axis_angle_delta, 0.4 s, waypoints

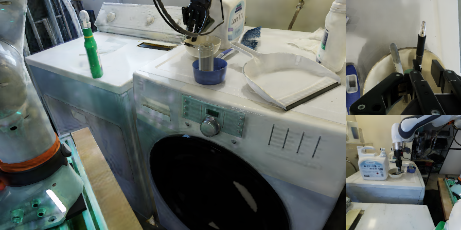R 578 233 80, -21 20 -96, -21 95 24, 24. Camera 90 -493 349, 38 73 -57, 86 -51 -8

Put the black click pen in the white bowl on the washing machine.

position: -1.5 -2.2 8.6; rotation: -0.15 -0.79 -0.59 0.7; gripper: 6.7
